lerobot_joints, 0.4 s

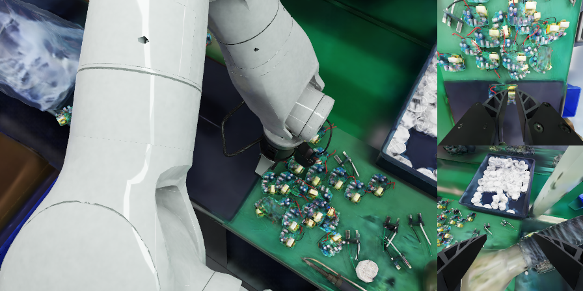R joints -21 12 0 -131 96 37 -20, 357 -316 229, 53 14 -83, 25 -97 -1, 89. L joints -22 -65 68 -110 -71 28 -10, 317 183 79, 0 1 -100, -100 1 0, 19. Camera 39 141 805, 31 20 -93, 55 -83 0
{"right_j1.pos": -21.2, "right_j2.pos": 11.9, "right_j3.pos": -0.2, "right_j4.pos": -130.7, "right_j5.pos": 95.9, "right_j6.pos": 36.6, "right_j7.pos": -19.6, "right_grip.pos": 99, "left_j1.pos": -21.5, "left_j2.pos": -65.3, "left_j3.pos": 68.0, "left_j4.pos": -110.3, "left_j5.pos": -71.1, "left_j6.pos": 27.8, "left_j7.pos": -10.2, "left_grip.pos": 21}

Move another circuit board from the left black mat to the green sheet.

{"right_j1.pos": -21.2, "right_j2.pos": 11.9, "right_j3.pos": -0.2, "right_j4.pos": -130.7, "right_j5.pos": 95.9, "right_j6.pos": 36.6, "right_j7.pos": -19.6, "right_grip.pos": 99, "left_j1.pos": -11.6, "left_j2.pos": -81.2, "left_j3.pos": 52.6, "left_j4.pos": -97.5, "left_j5.pos": -84.5, "left_j6.pos": 37.8, "left_j7.pos": -8.2, "left_grip.pos": 0}
